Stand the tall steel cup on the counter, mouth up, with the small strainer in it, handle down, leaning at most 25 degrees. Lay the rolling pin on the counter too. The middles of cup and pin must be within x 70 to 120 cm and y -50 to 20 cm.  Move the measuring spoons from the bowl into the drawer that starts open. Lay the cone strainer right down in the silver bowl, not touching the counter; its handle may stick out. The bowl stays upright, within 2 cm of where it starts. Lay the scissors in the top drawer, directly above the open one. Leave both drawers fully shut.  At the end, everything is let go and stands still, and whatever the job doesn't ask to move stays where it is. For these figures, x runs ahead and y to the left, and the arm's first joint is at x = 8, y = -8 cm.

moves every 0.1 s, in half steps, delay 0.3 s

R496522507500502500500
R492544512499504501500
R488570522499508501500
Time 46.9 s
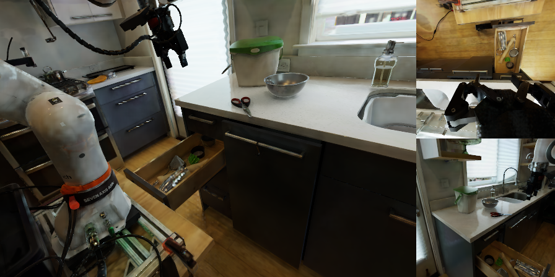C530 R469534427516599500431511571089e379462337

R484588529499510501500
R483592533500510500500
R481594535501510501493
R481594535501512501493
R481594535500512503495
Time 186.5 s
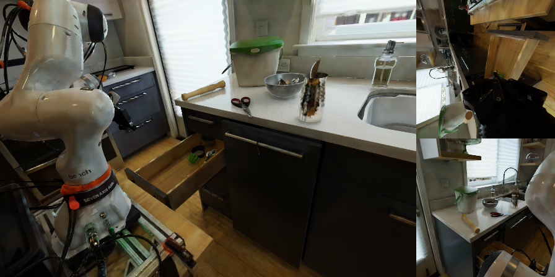C530 R395605468575551458455586525000e393489425

R443574491499514499500
R439582487497516500500
R450570492497514500500
R450576489496514499500
R451580488496514499500
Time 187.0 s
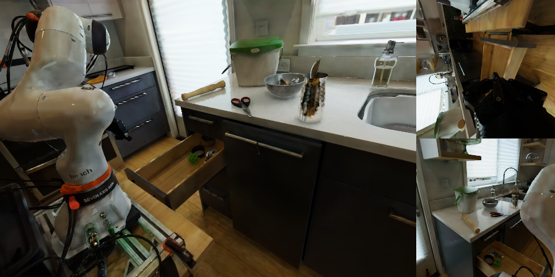C530 R386616463573550454458587527000e389498430

R448588482497516497500
R457574490497514497500
R457578487497514497500
R456582486497514497500
R451588482497516497500
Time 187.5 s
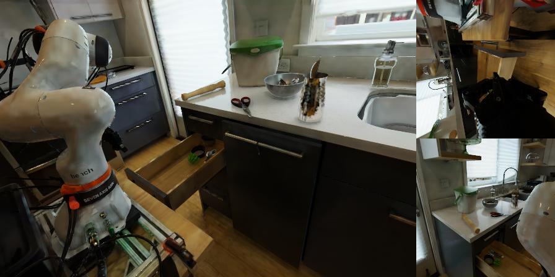C530 R379628457571548449461588528000e386508434

R459576489497514497500
R459578489497514497500
R460576490497514497500
R463572490497514497500
R466566493497512497500
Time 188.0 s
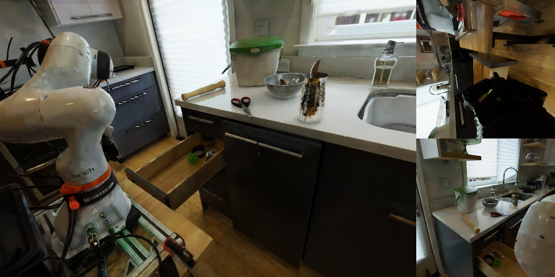C530 R373640452569546444464589529000e382519436

R472558495499510499500
R479542502499508499500
R480536504499508499500
R483532503499508499500
R483530503499508499500
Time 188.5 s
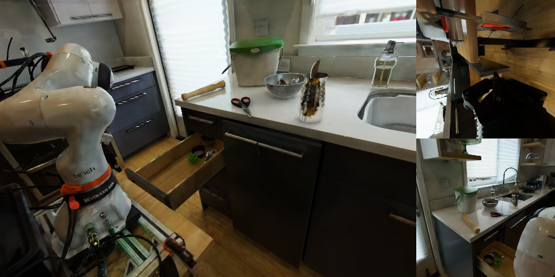C530 R368649448567545441467589530000e378528437

R485530502499508499500
R485530502499506499500
R487530502499506499500
R487530502499506499500
R490526505499506499500
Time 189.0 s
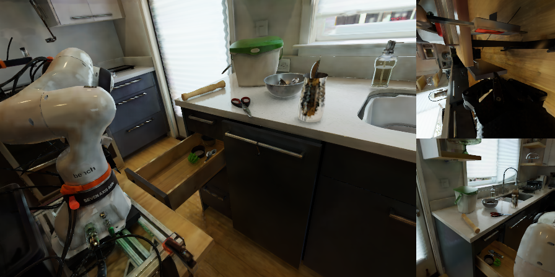C530 R366652447566545440467589531000e377532436

R492520506499506499500
R493516507
R495514509
R495514509
R495514509
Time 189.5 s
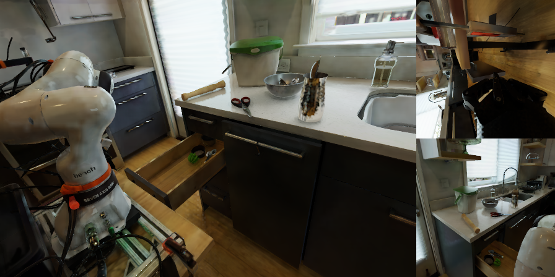C530 R365655446566544439468590531000e376534436

R496512507
R496510507
R497506506
R497500506
R500498503
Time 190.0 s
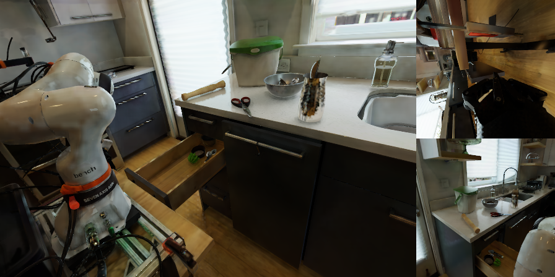C530 R364656447565544438470590531000e376536436

R501496501
R503496500
R503496500
hold
hold
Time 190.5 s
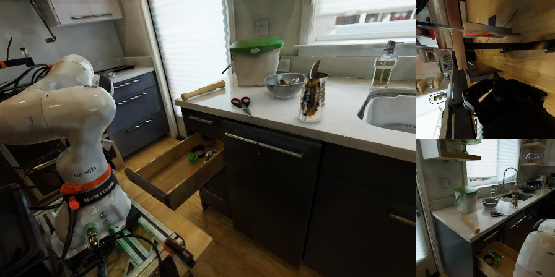C530 R364657447564544437469590531000e375538436

hold
hold
hold
hold
hold
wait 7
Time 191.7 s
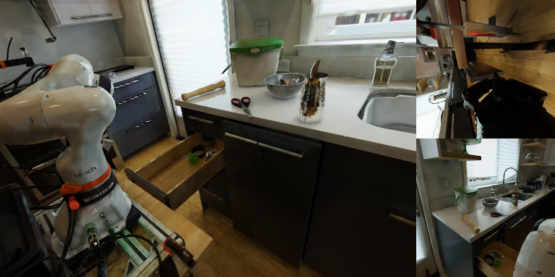C530 R364656448564544437469590531000e375537436

hold
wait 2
R515510484
R529518466
R545526449
R554534439
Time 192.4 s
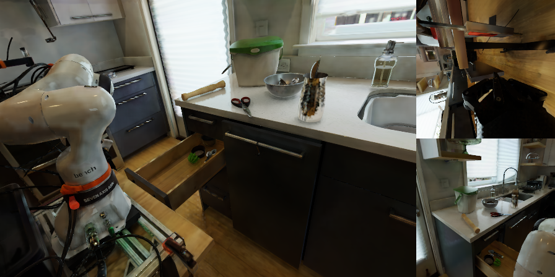C530 R365656447565543437469590530000e376536436

R560534441
R562530448507500501500
R553522473507498501500
R544514494507498501500
R533510514510498501500
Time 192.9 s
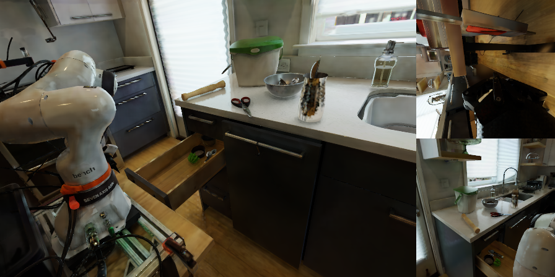C530 R374660436564541435470591528000e381534438

R526510527510496501500
R524510533509496503500
R524510536509494503500
R536510550506490503500
R550510563506486503500
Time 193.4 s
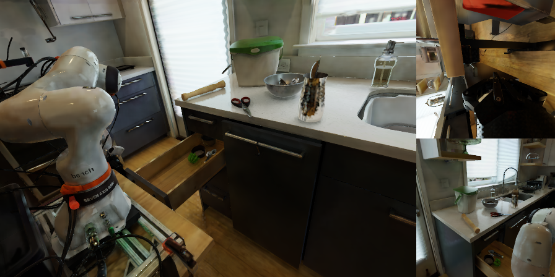C530 R381661435563541435470591529000e385531439

R564512581506482503500
R574512594506478503500
R564512587506480503500e500508500
R565512588504480501500e499510501
R567512590504478501500
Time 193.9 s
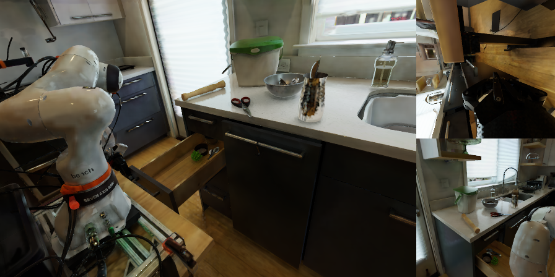C530 R388661442566542438468591528000e386531439

R558512579504478498500
R561512584504476498500
R565514588504474498500
R557514580504476498500
R561514587504476498500
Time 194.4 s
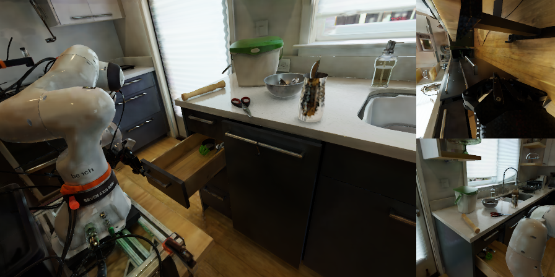C530 R398661453571543444465590525000e387531439

R563516591504476498500
R554518583504478501500
R557520589504476501500
R560520594504474501500
R551520586504478501500
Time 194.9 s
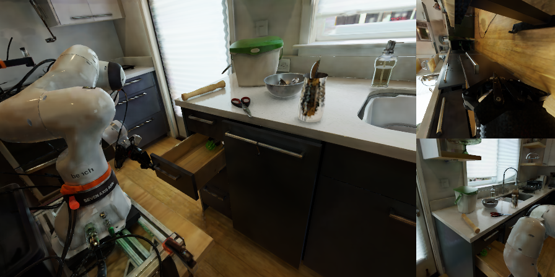C530 R409660464576543451463590521000e388531439

R554522591504478501500
R559524596504476501500
R550526587504478501500
R556526593504476501500
R559526596504476501500
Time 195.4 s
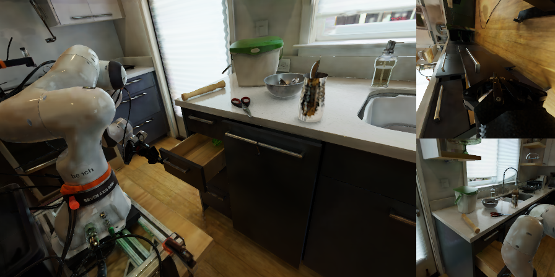C530 R419659474581543459461590517000e390531440

R550526587504478501500
R553526593504478501500
R557526597504476501500
R548526589504478501500
R554528594504476501500
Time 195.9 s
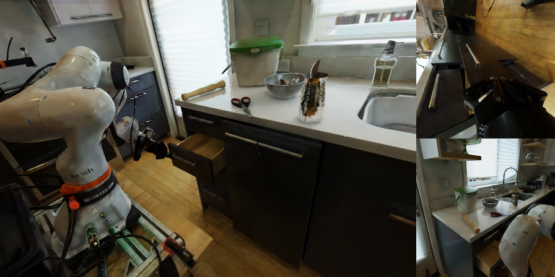C530 R429659485584543467459590514000e392533440

R556528598504476501500
R547528590504478501500
R551528594504476501500
R555528600504474501500
R547528590506476503500
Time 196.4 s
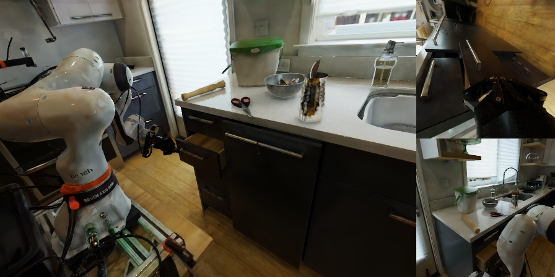C530 R439659496587543475458590509000e395536441

R543528589506478503500
R541528585506482503500
R527528571504484501500
R522528567504486501500
R521528563504488501500
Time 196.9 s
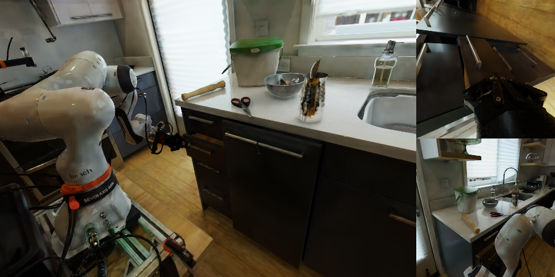C530 R449659506589543483457590506000e398539441

R519528562504490501500
R521528563504490501500
R515528555504490501500
R515528552504492501500
R510526548504492501500
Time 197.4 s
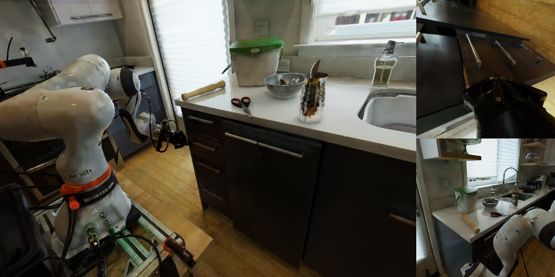C530 R453659512589543485457590505000e400542441

R513526548504492501500
R517522552506492500500
R522518556506492500500
R526516560506490500500
R529514560506490500500
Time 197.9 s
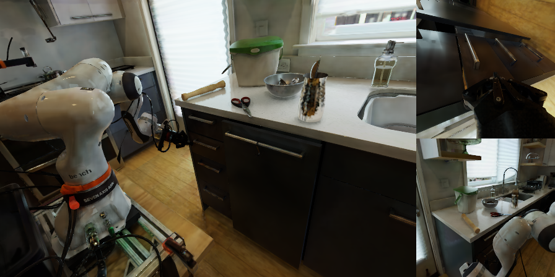C530 R454661514588544484456590505000e400546441

R529512560507490498500
R529512560507490498500
R529512560508488500500
R529512560508488500500
R529510560508488500500
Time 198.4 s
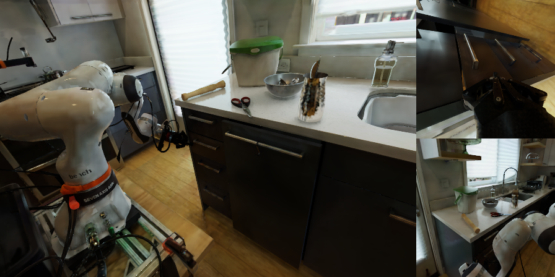C530 R454661514588544482456590504000e400548440

R529510560508488500500
R529510560508488500500
R529510560508488500500
R514500541508488500500
R499490521508488500500
R478466488507486498500
R456444453506484497500
R461408431500478497514
R467382418493474496509
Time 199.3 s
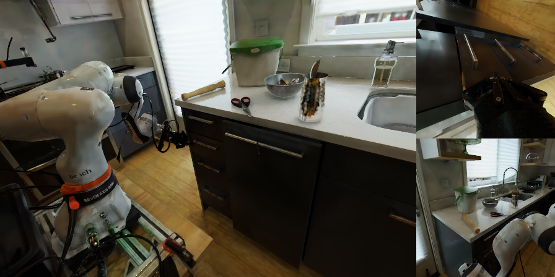C530 R454661514588544484456590504000e400544440

R493362417488468495515
R515356416484466496506
R530356418483462495515
R533356424481462496508
R527360433481460496518
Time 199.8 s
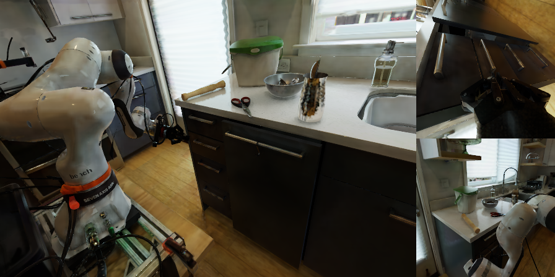C530 R453640504592537492462592493018e398519438

R523362440480460498512
R513386454483464501510
R504406466486468501500
R490444485492476503500
R482474502496482504500
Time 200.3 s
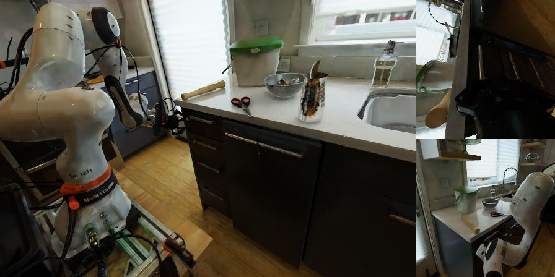C530 R463614491595531504470592476039e400492428

R478496515499486504500
R480506525500488503500
R480508528500488503500
R480508530501488501500
R484506526501490501500
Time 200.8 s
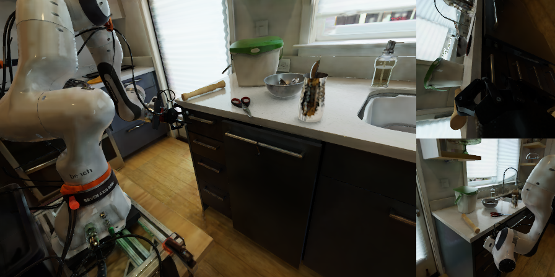C530 R465606485594532508471591470039e401482420

R489504520501494501500
R496504513
R500502508
R503502506
R502502504
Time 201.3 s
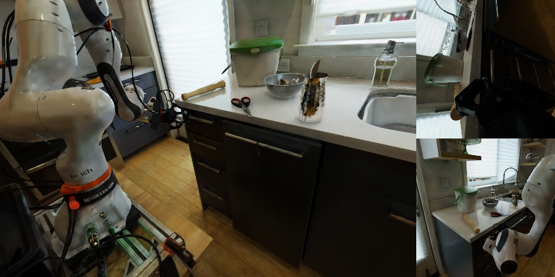C530 R462607489593533513472591469039e401482420

R503502503
R503504500
R503504500
R503504500
R503504500
R501504499
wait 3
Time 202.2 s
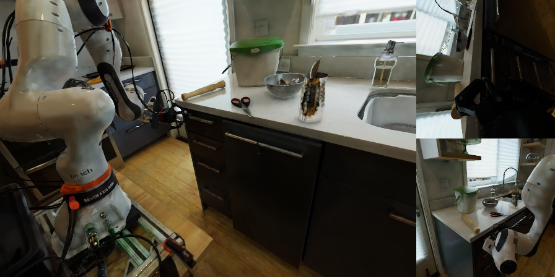C530 R462607489593533513472591469039e401482420

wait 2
R520506502
R537514504
R555520508
R567524510
R566526512
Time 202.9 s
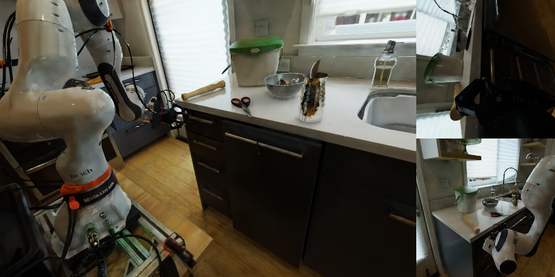C530 R464607489593533513472591469039e402483421

R561526513
R539518511
R517510511
R503504508
R495500509
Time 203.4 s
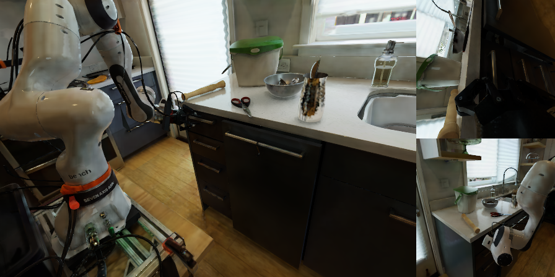C530 R476611490593534512471591469039e406485423

R495498506501498499462
R495498506501498499462
R496498504501498499465
R494500503501498499475
R494502500500500500484
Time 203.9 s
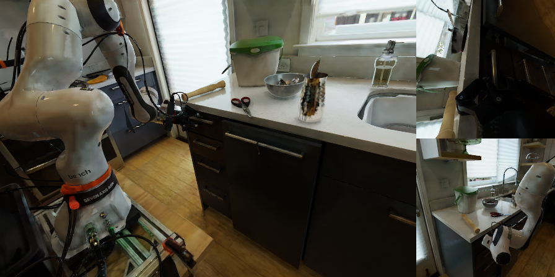C530 R477612491593533512471591470026e406487424

R494502500500500500485
R494502500500500500485
R494502500
R494502500
R494502500
R494502500
R485502489
R474502478
R456502459
R438502437
R419502417
R407502403
R412502410
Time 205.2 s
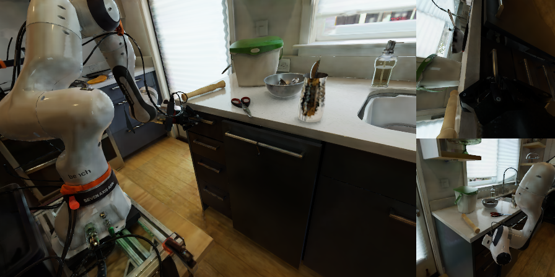C530 R476612490594533513472591470016e405486424

R410502406
R409502404
R418502415
R415502412
R412502410
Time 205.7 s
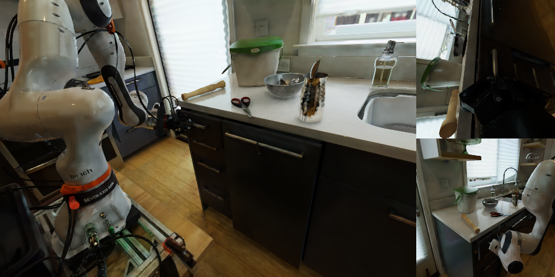C530 R465612478594531513474592471016e401482421

R421502418
R416502414
R413502411
R422502419
R418502415
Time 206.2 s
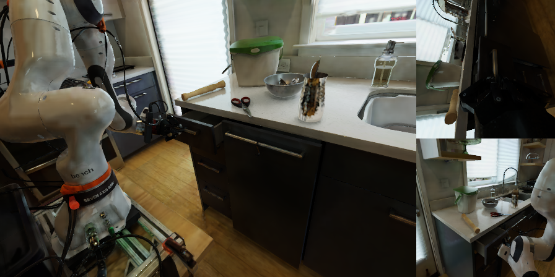C530 R455612467594531513474592471016e397479417

R415502412
R422502422
R424502423
R430500429
R435500437
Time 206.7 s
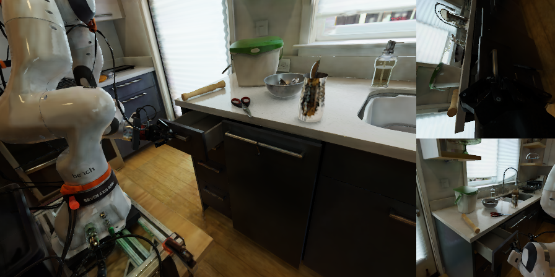C530 R445612456594531513474592471016e393477414

R441500443
R450500454
R456500459
R460500463
R463500466
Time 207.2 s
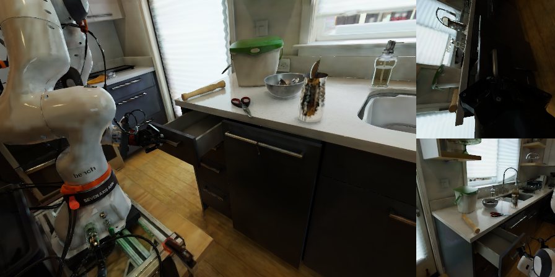C530 R437612447594531513474592471016e390475412

R463500466
R463500466
R462500465
R464500469
R468500473
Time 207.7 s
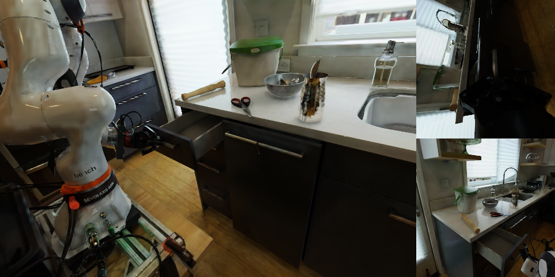C530 R435612444594531513474592471016e389475411

R472500477
R475500480
R477500481
R477500481
R477500481
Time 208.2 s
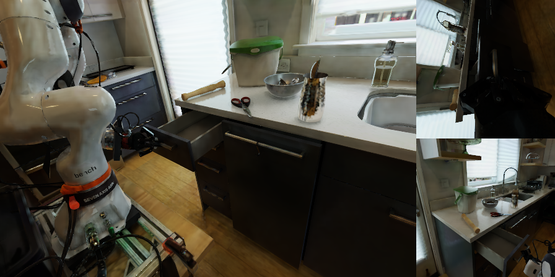C530 R433612443594531513473592471016e388475411

R477500481
R477500481
R477500481497500503527
R477500481497500503527
R477500481497500503527
R485496481499502501518
R497492483499502499508
R502492489
R505490494
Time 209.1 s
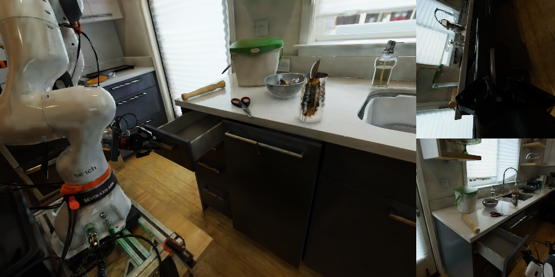C530 R430613442593533513472591470043e387475410

R507490498
R504490501
R504492501
R504492501
R504494501
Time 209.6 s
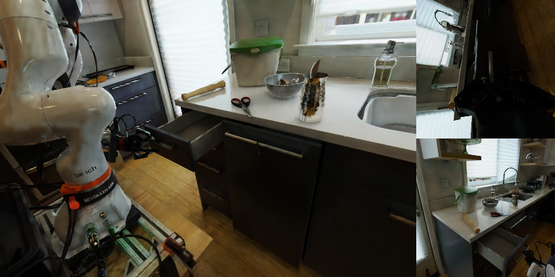C530 R429613440594533513472591469042e387474410

R480486498500500500500
R455478496
R442446503499502516500
R437416515500504530500
R450390527499506543500
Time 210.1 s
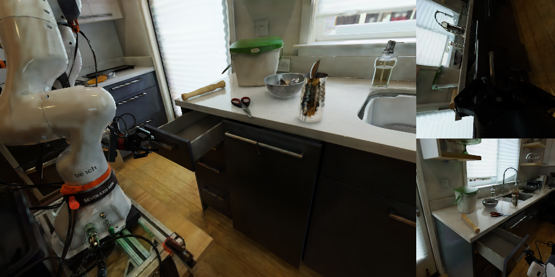C530 R428611439594533512471591471042e388472406

R466378531500508552500
R483376530502508559500
R493378529504506561500
R511388532504506561500
R525396534504506561500
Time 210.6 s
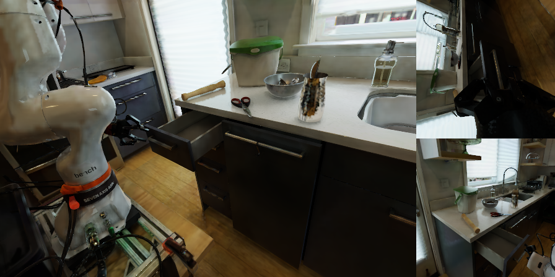C530 R419595444585552505451583474042e394461385

R548418536502504554500
R564438537503502547500
R571454539503502541500
R578474537503502535500
R582484538501500528500
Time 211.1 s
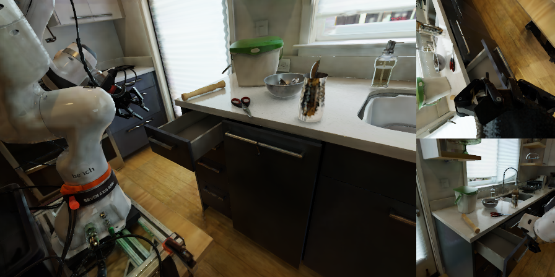C530 R424575449563578501424562480042e405455356

R588488544501500525500
R569492540499498518500
R574494544501500517500
R580498547501500514500
R594500549501500514500
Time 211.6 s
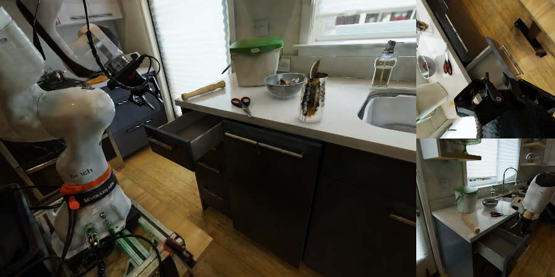C530 R439571453548588500413547484042e409456348

R582504544499498510500
R587506545498498511500
R589506548498500511500
R601506553499500513500
R589506548499500510500
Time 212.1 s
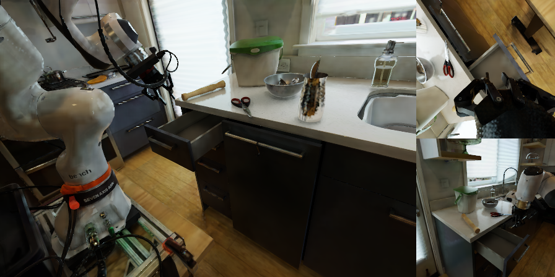C530 R451570456539592501409539486042e412455350

R595506548499500510500
R599506549499500510500
R611504551499500510500
R598504545500498506500
R602506546499498504500
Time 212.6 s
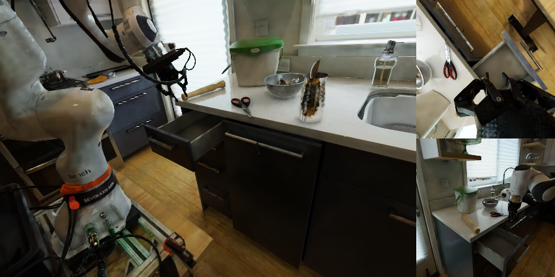C530 R464569460530595500405530488042e413455357

R605508546497498506500
R615506550497500509500
R603506544
R609506544497500503500
R609508544496498504500
